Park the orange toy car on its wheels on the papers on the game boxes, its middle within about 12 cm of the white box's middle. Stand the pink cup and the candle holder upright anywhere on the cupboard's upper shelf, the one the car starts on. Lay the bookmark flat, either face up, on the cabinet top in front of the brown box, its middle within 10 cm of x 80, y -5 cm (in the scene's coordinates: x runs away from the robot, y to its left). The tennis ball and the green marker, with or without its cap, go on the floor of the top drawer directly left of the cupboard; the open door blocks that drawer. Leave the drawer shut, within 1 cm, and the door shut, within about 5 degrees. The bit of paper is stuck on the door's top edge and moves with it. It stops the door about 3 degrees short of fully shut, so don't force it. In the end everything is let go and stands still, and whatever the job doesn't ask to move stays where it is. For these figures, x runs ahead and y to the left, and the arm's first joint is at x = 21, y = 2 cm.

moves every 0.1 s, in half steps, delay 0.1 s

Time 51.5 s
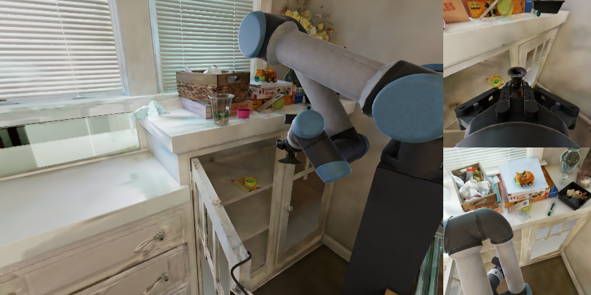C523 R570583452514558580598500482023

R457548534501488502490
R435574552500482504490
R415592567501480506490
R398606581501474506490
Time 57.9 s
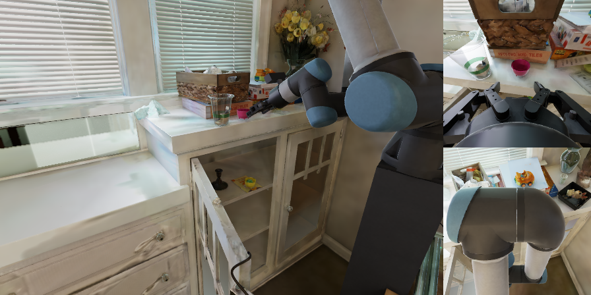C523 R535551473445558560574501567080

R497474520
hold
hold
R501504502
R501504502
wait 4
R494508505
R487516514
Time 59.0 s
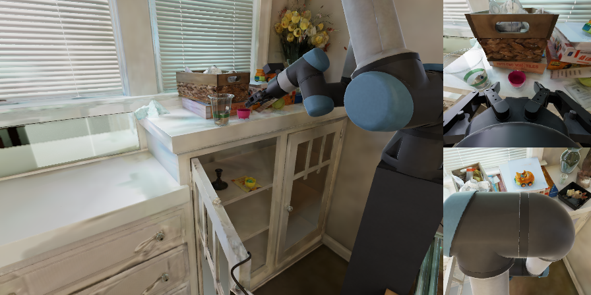C523 R534545477444557560573501568080

R484520517
R484518517
R483518516
R482518514
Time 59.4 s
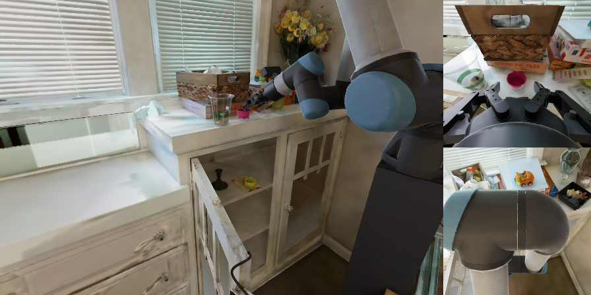C523 R532548480444557560573501568080

R482518514
R482518516
R482516516
R482518516
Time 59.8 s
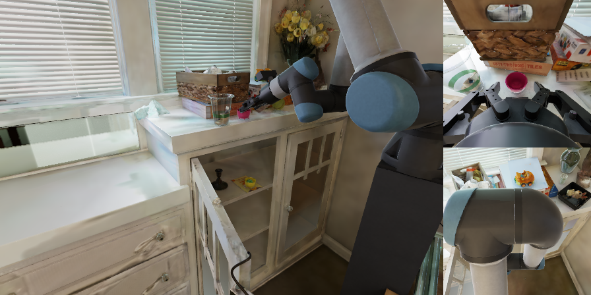C523 R529552483444557560573501568080

R481518515
R481518515
R485512510
R490508507
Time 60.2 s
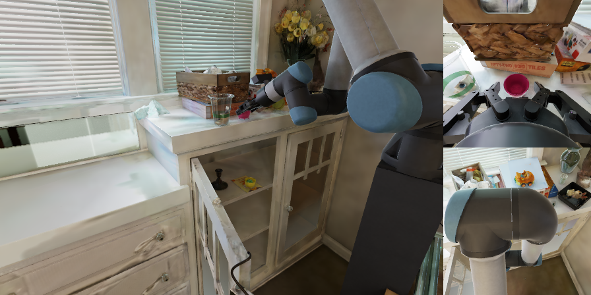C523 R526555486444557560573501568080

R495504503500500500460
R496502500500500500460
R498502496500500500460
R498502496500500500460
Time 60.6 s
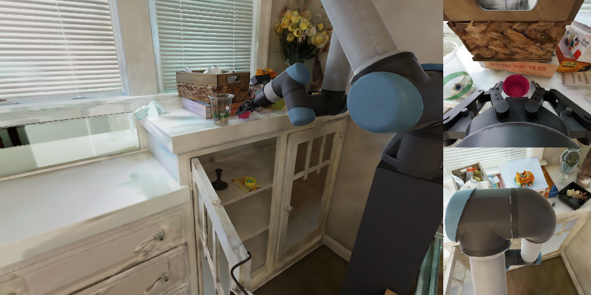C523 R526556487444557560573501568060

R499502498500500500460
R497502499500500500460
R499502498500500500460
hold
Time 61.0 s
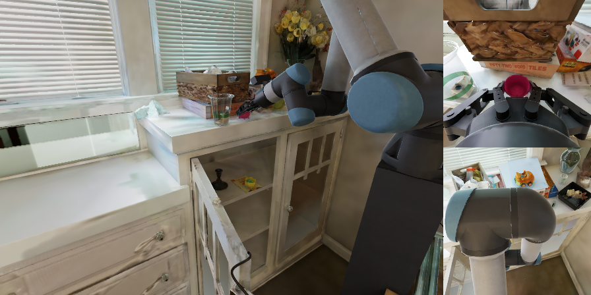C523 R525556487444557560573500568053

hold
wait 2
R516482483
R532464465
R543444444501502502490
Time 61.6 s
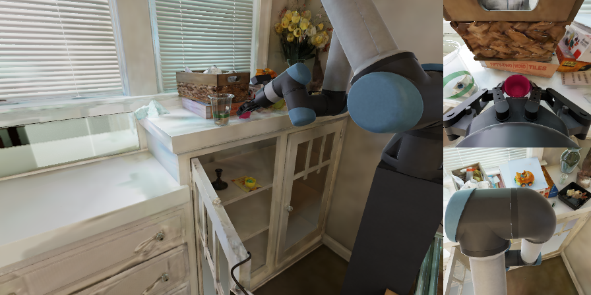C523 R527554485444557560573501568053

R542438437504506503490
R537434429507510505490
R534434428510514506490
R521456453507510505490
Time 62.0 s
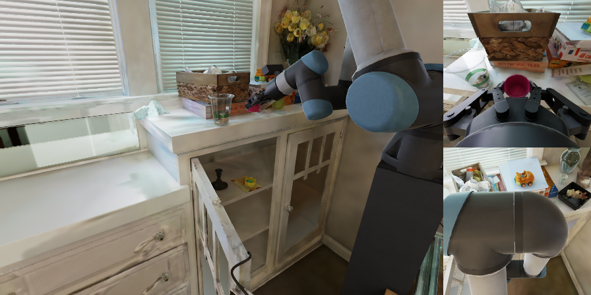C523 R534544473445555563576501565053

R509476482504504503490
R499494503
R501494502
R501494502
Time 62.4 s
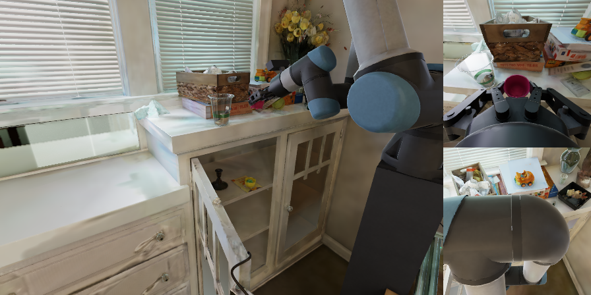C523 R536541469446553566578501563053

R501494502
R501496502
R500496500
hold
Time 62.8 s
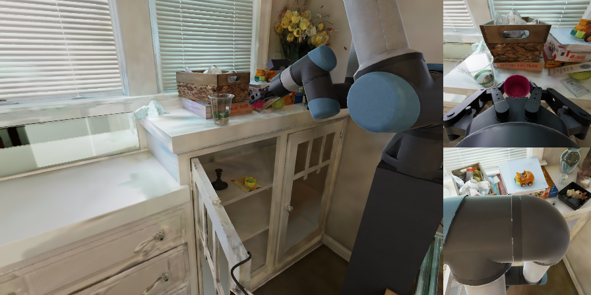C523 R536541469446553566578501563053

hold
hold
hold
R498520492496502497490
R492566468488508495490
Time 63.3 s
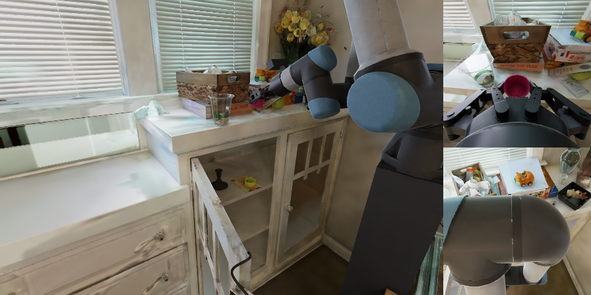C523 R536540469446553566578500563053

R487626432479514491490
R493666400473518487490
R507672384476520483490
R521646390480518483490
